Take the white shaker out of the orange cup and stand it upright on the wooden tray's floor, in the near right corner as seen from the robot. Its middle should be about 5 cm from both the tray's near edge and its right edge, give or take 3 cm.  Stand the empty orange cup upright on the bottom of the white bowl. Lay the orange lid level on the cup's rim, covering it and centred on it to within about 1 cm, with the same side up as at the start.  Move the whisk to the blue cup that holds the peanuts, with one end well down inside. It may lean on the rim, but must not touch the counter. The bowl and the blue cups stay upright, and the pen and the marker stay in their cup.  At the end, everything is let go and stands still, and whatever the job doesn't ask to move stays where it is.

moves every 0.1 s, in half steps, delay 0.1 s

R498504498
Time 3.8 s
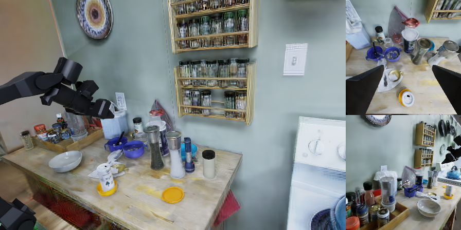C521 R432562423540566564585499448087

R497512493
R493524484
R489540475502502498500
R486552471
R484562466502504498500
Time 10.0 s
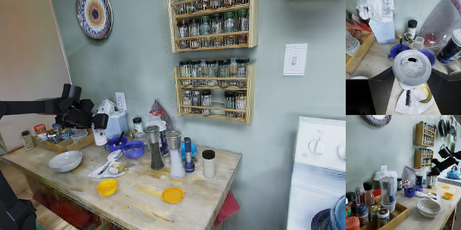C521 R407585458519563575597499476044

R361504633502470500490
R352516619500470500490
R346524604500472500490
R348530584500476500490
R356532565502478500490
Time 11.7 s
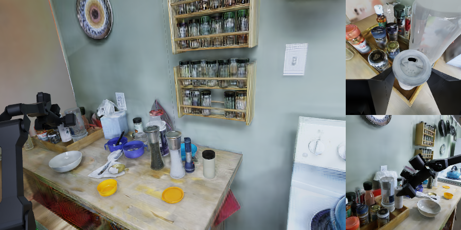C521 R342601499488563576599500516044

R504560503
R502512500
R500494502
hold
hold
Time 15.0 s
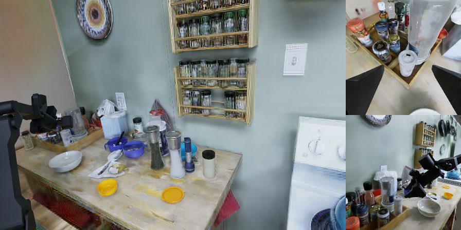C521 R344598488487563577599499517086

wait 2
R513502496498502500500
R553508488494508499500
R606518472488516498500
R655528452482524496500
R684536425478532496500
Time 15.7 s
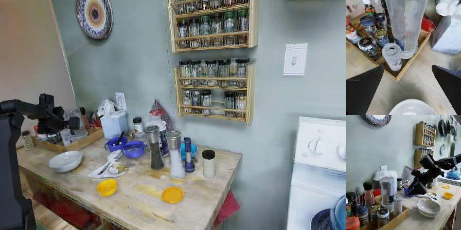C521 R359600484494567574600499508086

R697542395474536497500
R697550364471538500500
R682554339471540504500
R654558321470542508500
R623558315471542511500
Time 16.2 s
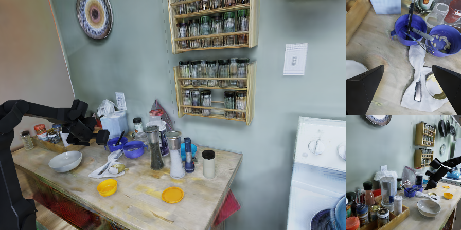C521 R406611452516582554597498475086

R587558320475538511500
R558554336479532512500
R534546364484528511500
R516534399488522510500
R506520440493512505500
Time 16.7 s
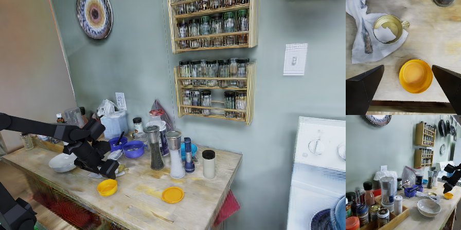C521 R423623412520592533586499448086

R501508476
R499502496
hold
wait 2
R503512505
R510538512
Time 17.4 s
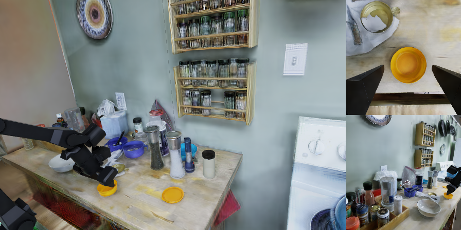C521 R424625407520593530584500445086

R512546511
R505528505
R502506502
hold
hold
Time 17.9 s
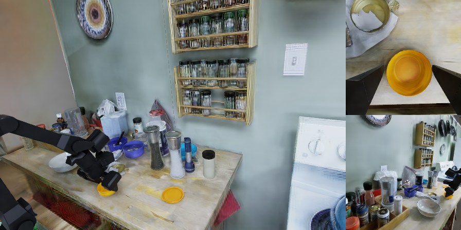C521 R425631409520593530584500445086

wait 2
R500500500500500500495
R500500500500500500495
R500500500500500500490
R500500500500500500490
R500500500500500500490
R500500500500500500490
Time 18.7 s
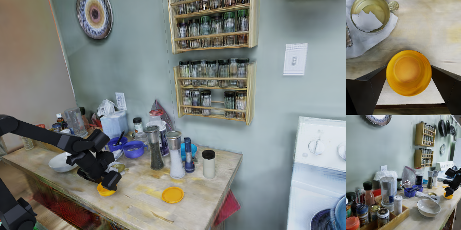C521 R425631409520593530584500445072

R500500500500500500495
R500500500500500500490
R500500500500500500495
R500500500500500500495
R498476500500500500495
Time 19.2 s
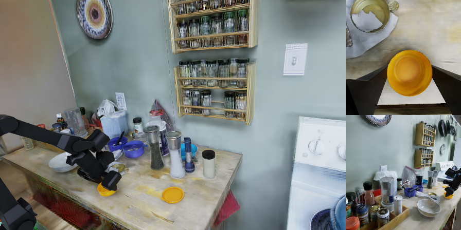C521 R425631409520593530584500445069

R500450500500500500505
R480430516
R459426531
R469454522
R491484506
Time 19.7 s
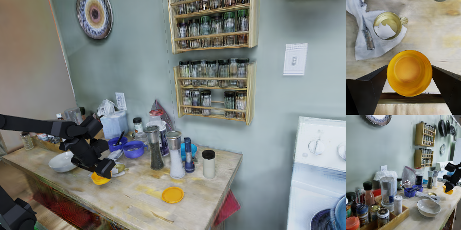C521 R421618412520593530584500446070

hold
hold
hold
R492498511500496502500
R470490545500482500500
R437482587500464500500
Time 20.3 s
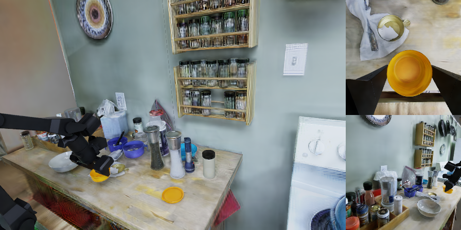C521 R419617414519593530585500448070

R400478621500448500500
R363478633500438500500
R329484629500434500500
R313492607500436500500
R317498579500444500500
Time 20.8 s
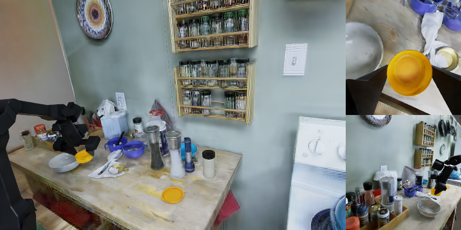C521 R388613444503593536600500493070

R345500550500456500500
R403502527500472500500
R461502511500488500500
R493502503
hold
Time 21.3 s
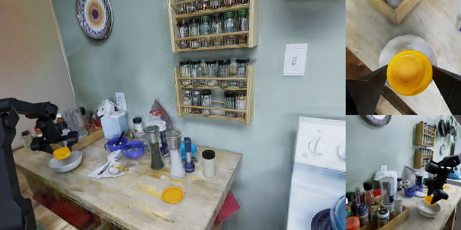C521 R361613453493593535598500521070

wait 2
R499528506
R499584514
R499600514
R501558506
R500512502
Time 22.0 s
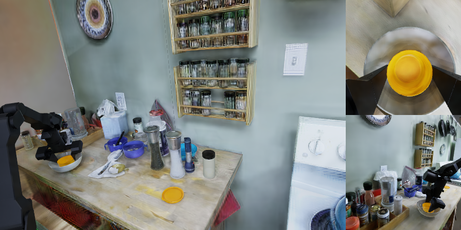C521 R361627455493594534598500521070

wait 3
R500500500
R500504500
R500506500
R500506500
R500510498
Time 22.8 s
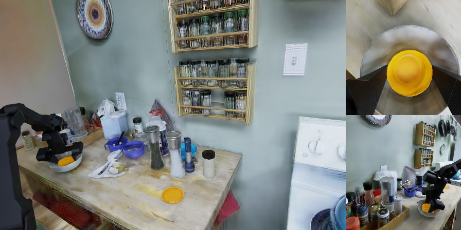C521 R361628455493593535598500521070

R500510500
R500508500
R500500500
hold
hold
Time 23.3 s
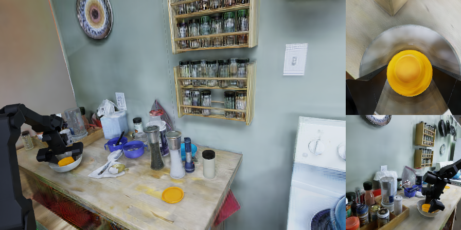C521 R361629455493593535598500521070

hold
hold
R500500500502500500518
R500500500502500500518
R500498500500500500511
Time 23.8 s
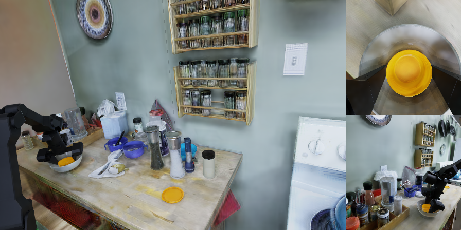C521 R361629455493593535598500521082

R500492502
R500474500
R500454500
R500440500
R500438500
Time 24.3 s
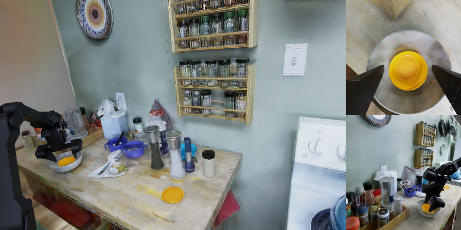C521 R361623455493593535598500521086

R500460500
R500484500
hold
hold
R508502500
R530502502500508500500
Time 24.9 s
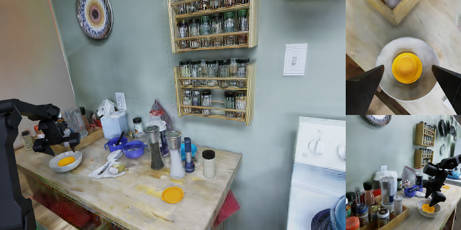C521 R361616455493593535598500521086

R562502506498518500500
R595502505498526500500
R624502501498532500500
R647504489498538502500
R664504478498544502500
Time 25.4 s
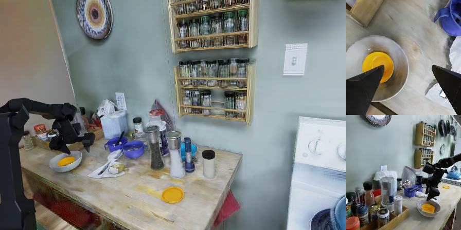C521 R383617456500594534600500502086

R675506462496548501500
R681506443496550501500
R683506423496552501500
R676508405496554501500
R667506391498554502500
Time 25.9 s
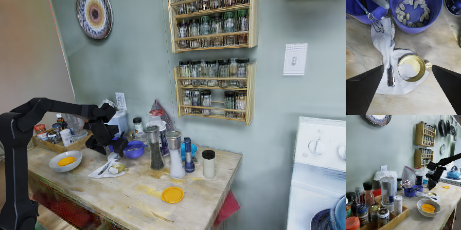C521 R427619442512595528591500459086

R651506378498554502500
R633506368498552502500
R615506366498550502500
R594506370498546502500
R576506377497542504500
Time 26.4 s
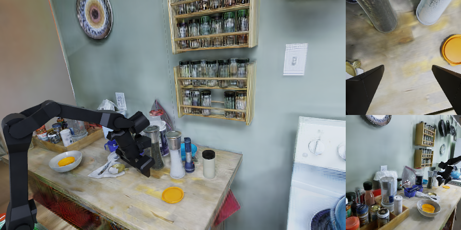C521 R461621411521596518564500424086

R557504391499534504500
R541502410500528502500
R528502434500520500500
R514500462500512500500
R505500485
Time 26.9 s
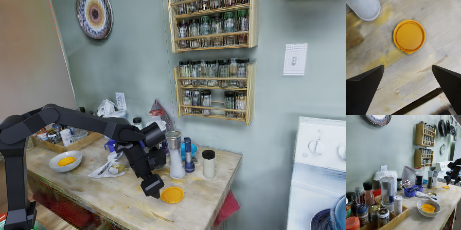C521 R472621388523597511543500410086

hold
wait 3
R522506511
R567530534
R598554550
R583552543
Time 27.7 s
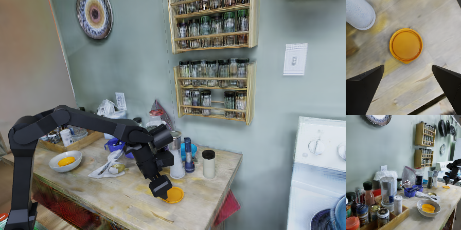C521 R481625391523597511542500409086

R539528520
R509506506
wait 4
R500504500
R500508498
R500506500
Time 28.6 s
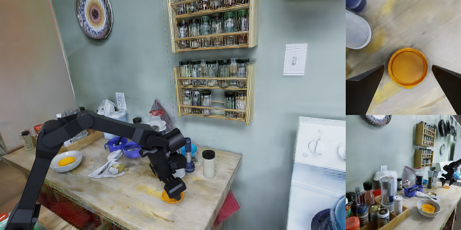C521 R488631395523597511542500409086

R500508498
R500508500
R498506500
R498506500
R500508500
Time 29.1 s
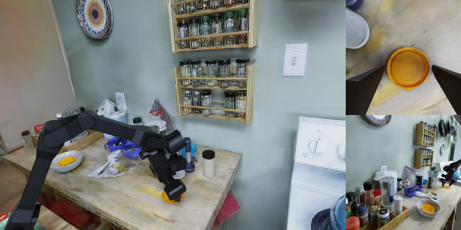C521 R488633395523597511542500409086

R500508500
R500508500
R500510500
R500506500
R500506500
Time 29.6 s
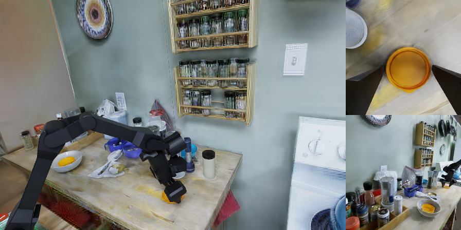C521 R488634395523597511542500409086

R500508500
R500500500
hold
hold
hold
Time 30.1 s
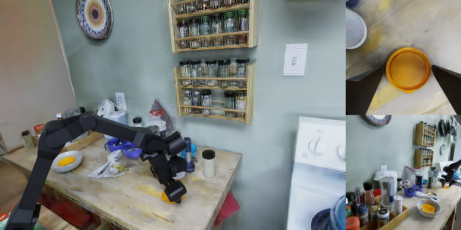C521 R489634395523597511542500409086

hold
R500502500500500498495
R500502500500500500495
R500500500500500500490
R500500500500500500490
R500502500500500500490
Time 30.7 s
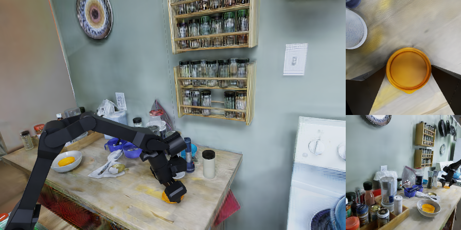C521 R489634395523597511542500409078

R500502500500500500490
R500500500500500500490
R500502498500500500495
R500502498500500500495
R500480498500500500495
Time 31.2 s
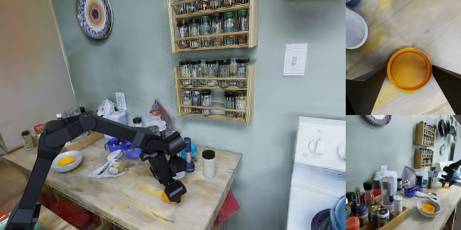C521 R488634395524597511543500410076

R500460500500500500505
R474446489
R446442475
R433444468
R433442470
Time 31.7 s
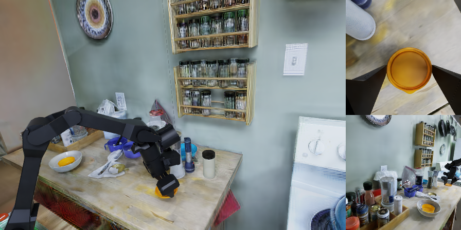C521 R482624392523597511542500409076

R461464482
R487488493
hold
hold
R496500507
R489500526500492500500
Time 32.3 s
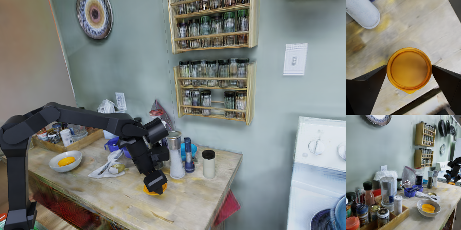C521 R475618389524597511542500409076

R477498553500482500500
R464498578500474500500
R447498601500468500500
R430498616500464500500
R409496627500458500500
